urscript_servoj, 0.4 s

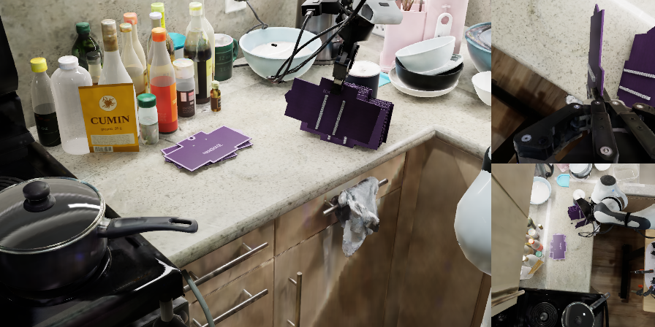R joints -16 23 -13 -102 22 125 108, 601 -267 173, 12 17 -98, 54 -84 -8, 3. Camera -243 638 764, 66 -52 -54, -62 -78 0
servoj([-0.2798, 0.3960, -0.2270, -1.7846, 0.3795, 2.1822, 1.8900])
rq_move(246)

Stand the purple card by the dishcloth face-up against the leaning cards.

servoj([-0.2278, 0.6202, -0.2880, -1.4567, 0.2643, 1.9765, 2.1994])
rq_move(255)
